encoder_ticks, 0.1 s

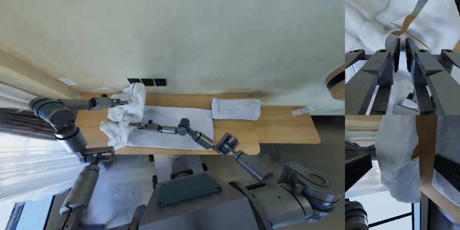R joints 130 -99 -134 -71 56 40 56, 437 261 167, 35 89 -31, -12 -28 -95, 93. L joints -138 -83 107 -104 -40 116 -43, 579 271 262, 34 -38 -86, 1 -92 40, 9. Camera 246 20 874, 28 -6 -96, -21 -98 0
3531,920,526,1245,2685,2502,2684,93,481,1107,3263,867,1598,3364,1558,9

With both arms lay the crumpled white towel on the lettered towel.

3532,919,522,1253,2690,2493,2678,93,481,1107,3263,867,1598,3364,1558,0
